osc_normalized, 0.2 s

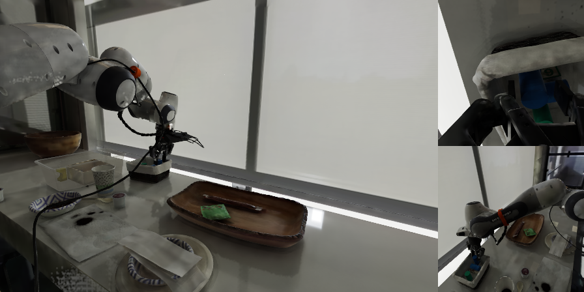R 753 306 91, 1 24 -97, -100 7 0, 48. Camera 1 -468 407, 85 49 -21, 50 -86 3

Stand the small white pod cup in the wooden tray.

[-0.009, -0.001, 0.142, 0.000, 0.000, 0.000, -0.11]
